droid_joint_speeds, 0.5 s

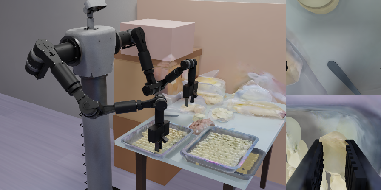R joints -40 89 45 -59 34 97 40, 564 -133 61, 0 0 -100, -6 -100 0, 17. L joints -110 -92 102 -109 -5 131 -14, 473 420 122, -3 -1 -100, -3 -100 1, 80. Camera 1325 -1425 912, -52 78 -34, 83 56 0

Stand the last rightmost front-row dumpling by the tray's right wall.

[-0.01, 0.00, 0.00, 0.03, -0.01, -0.03, -0.01, 0.83, 0.00, 0.00, 0.00, 0.00, 0.00, 0.00, 0.00, 0.00]
